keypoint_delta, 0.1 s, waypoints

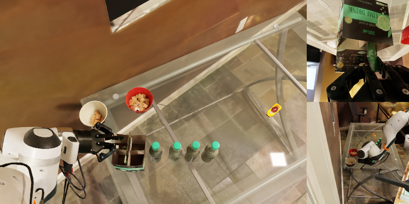R -120 809 257, 80 57 17, -22 2 98, 22. Camera 958, 0 89 45, 100 1 0

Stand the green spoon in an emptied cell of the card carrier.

R499506508493502524503500481
